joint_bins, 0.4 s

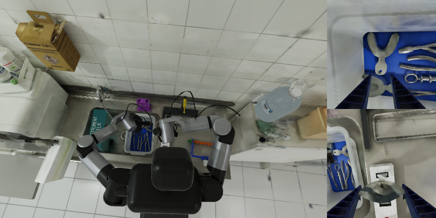R joints -110 -42 79 -116 -91 82 20, 306 -12 248, 25 -1 -97, -15 -99 -2, 74. L joints -55 63 -61 -102 71 61 129, 395 183 72, 15 -25 -96, -99 2 -16, 37. Camera 53 12 1326, 37 0 -93, 2 -100 1

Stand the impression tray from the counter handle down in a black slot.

130 129 130 128 131 126 129 81 128 128 128 128 128 128 128 93
